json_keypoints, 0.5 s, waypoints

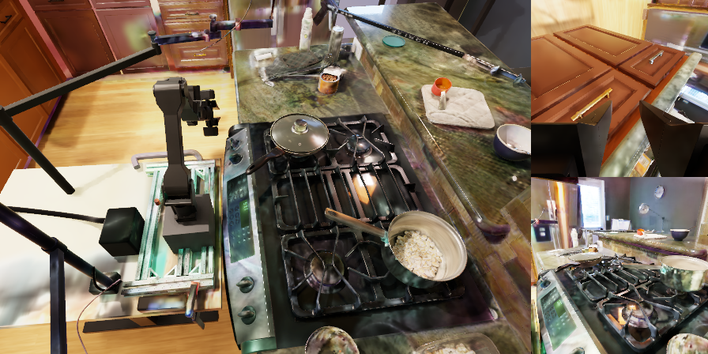R 513 -98 169, 66 -44 -60, 67 0 74, 32. Camera -496 -200 1019, 60 -6 -80, -10 -99 0
{"arm": {"points": [433.2, -45.1, 241.0, 495.4, -98.0, 149.4, 530.0, -98.2, 187.6]}}

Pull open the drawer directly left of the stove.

{"arm": {"points": [440.9, -75.3, 124.4, 522.3, -134.8, 52.3, 548.1, -135.3, 108.3]}}
